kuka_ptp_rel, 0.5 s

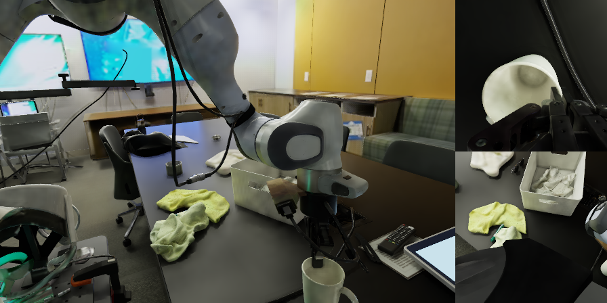R joints 3 39 -10 -105 -1 142 22, 625 -88 100, -6 -10 -99, 44 89 -12, 6. Camera 269 -441 505, 38 88 -29, 91 -41 -5

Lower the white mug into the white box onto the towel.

PTP_REL {A1 1.44, A2 -9.45, A3 -0.49, A4 0.25, A5 -1.44, A6 -9.47, A7 -1.01}
GRIP(0.4)
